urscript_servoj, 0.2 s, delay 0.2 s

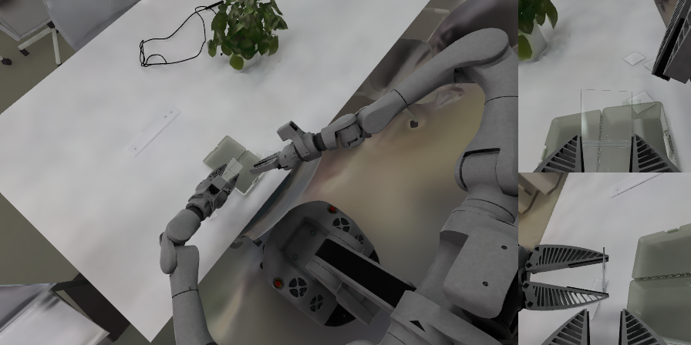R joints 62 -68 -146 -136 129 10 -15, 497 -20 196, 52 61 -60, 18 -77 -62, 29. L joints -16 59 85 -90 -39 0 -45, 568 41 156, 18 -77 -62, -97 -4 -23, 47. Camera 308 199 1093, 18 -23 -96, -78 -63 0
servoj([1.0837, -1.1895, -2.5558, -2.3752, 2.2501, 0.1819, -0.2657]) # right
rq_move(193) # right
servoj([-0.2769, 1.0210, 1.4874, -1.5654, -0.6725, -0.0040, -0.7816]) # left
rq_move(155) # left

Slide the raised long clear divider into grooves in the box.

servoj([1.0846, -1.1877, -2.5588, -2.3753, 2.2564, 0.1867, -0.2621]) # right
rq_move(190) # right
servoj([-0.2197, 0.9675, 1.4240, -1.4011, -0.1897, -0.5423, -0.7276]) # left
rq_move(165) # left
